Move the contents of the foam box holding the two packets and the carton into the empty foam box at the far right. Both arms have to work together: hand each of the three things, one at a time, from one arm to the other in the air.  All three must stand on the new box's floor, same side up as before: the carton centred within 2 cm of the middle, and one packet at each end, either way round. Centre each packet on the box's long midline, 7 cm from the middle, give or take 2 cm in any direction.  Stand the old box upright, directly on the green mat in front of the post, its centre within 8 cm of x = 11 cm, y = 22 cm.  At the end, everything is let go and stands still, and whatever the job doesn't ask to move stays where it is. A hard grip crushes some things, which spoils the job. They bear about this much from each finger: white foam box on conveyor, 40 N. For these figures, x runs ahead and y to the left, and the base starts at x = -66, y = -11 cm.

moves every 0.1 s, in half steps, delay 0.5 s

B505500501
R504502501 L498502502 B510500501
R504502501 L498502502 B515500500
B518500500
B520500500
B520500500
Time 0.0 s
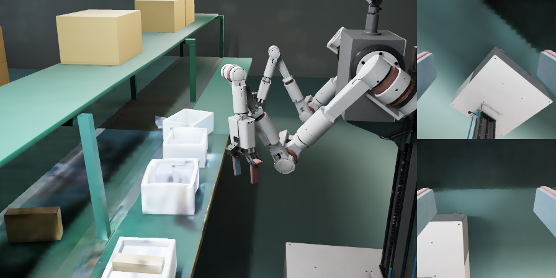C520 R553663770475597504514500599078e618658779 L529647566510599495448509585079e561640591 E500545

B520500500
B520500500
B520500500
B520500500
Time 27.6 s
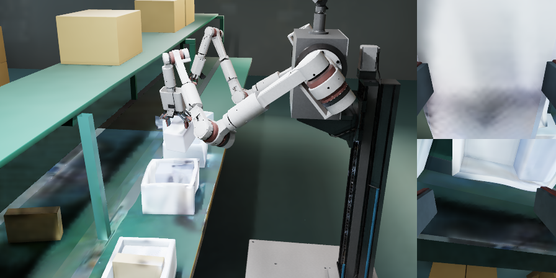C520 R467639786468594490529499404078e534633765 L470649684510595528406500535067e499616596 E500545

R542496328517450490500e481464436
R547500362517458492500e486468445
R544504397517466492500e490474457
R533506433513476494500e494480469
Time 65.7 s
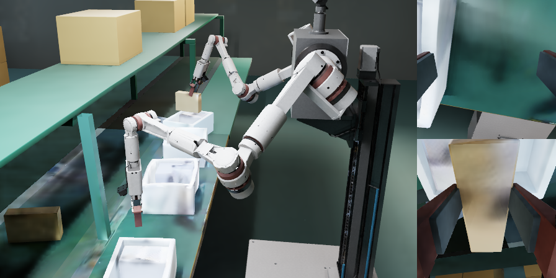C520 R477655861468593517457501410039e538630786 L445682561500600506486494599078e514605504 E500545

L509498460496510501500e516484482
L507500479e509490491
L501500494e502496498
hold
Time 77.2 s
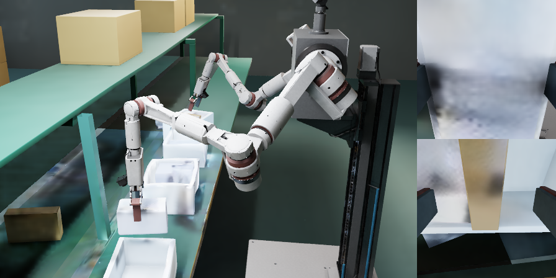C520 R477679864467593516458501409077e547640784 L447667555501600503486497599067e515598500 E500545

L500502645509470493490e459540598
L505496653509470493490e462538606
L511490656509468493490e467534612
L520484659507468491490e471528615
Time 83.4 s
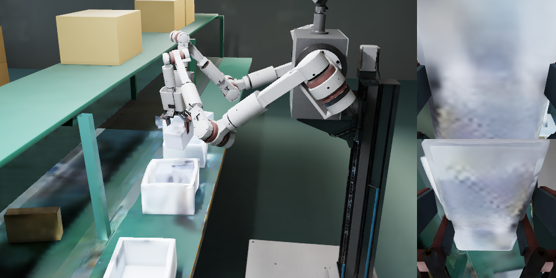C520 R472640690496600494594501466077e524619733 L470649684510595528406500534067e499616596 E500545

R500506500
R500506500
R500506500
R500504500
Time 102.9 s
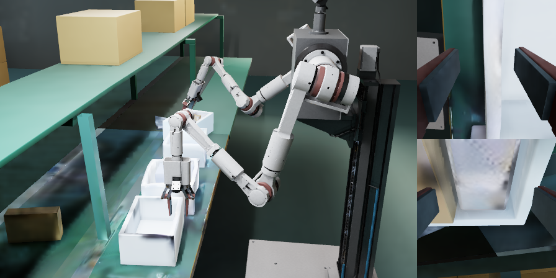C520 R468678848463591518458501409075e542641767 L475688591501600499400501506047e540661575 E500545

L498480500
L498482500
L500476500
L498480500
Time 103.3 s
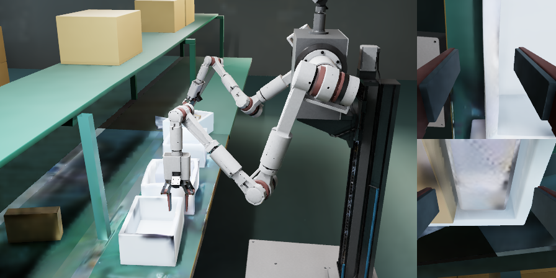C520 R468678848463591518458501409075e542641767 L475684591501600499400501506047e538660576 E500545

L498492500
hold
hold
hold
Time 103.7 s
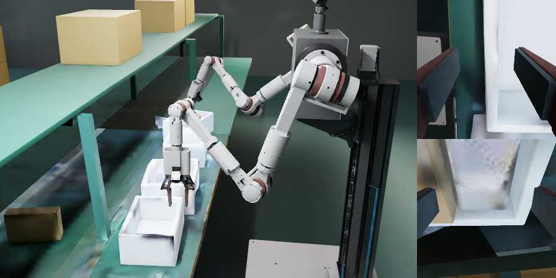C520 R468678848463591518458501409075e542641767 L475679591501600499400501506047e535658576 E500545

hold
hold
hold
hold
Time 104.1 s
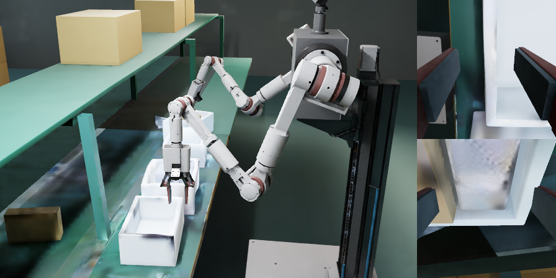C520 R468678848463591518458501409075e542641767 L474678592500600499400500506047e535658577 E500545

hold
hold
hold
hold
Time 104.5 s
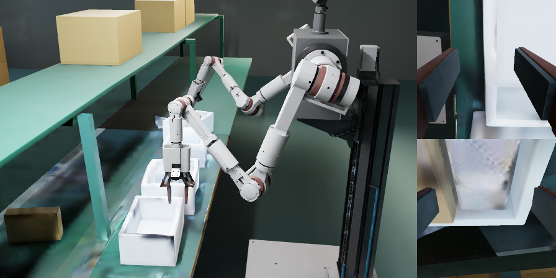C520 R468678848463591518458501409075e542641767 L474678592500600499400500506047e535658577 E500545

hold
hold
hold
hold
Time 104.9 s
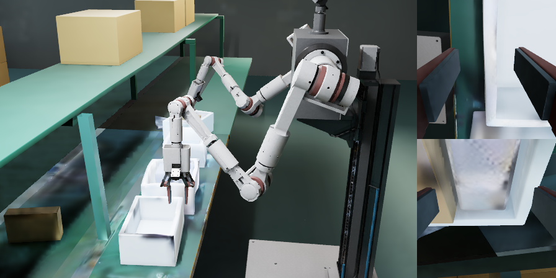C520 R468678848463591518458501409075e542641767 L474678592500600499400500506047e535658577 E500545

done
